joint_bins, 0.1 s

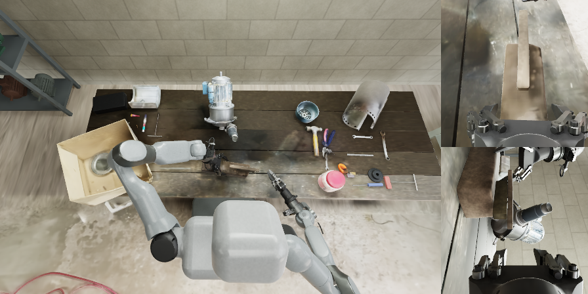R joints 62 -47 -137 110 -65 24 37, 339 -246 119, 82 57 2, -1 -1 100, 46. L joints 129 62 -66 -105 -72 5 24, 378 -5 72, -8 -57 -82, -99 13 0, 89. Camera 66 13 1278, 34 2 -94, 1 -100 -1

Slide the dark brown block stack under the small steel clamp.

128 128 128 128 128 128 128 131 132 129 128 129 129 127 126 255
